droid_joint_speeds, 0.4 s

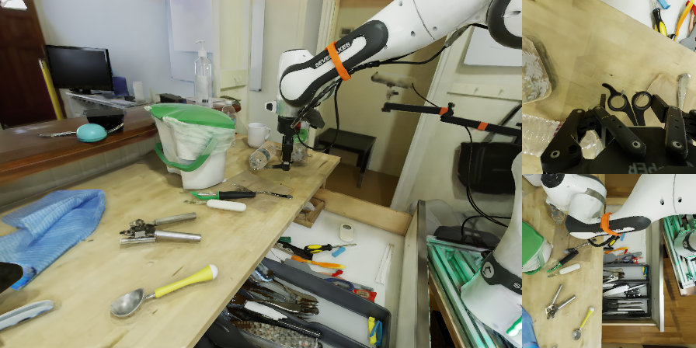R joints 1 19 -27 -109 9 125 -38, 562 -249 61, -3 -1 -100, -14 99 -1, 68. Camera 470 524 410, 20 -87 -45, -97 -25 5

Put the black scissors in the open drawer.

[-0.05, -0.77, -0.13, -0.81, -0.49, 0.15, 0.60, 0.69]
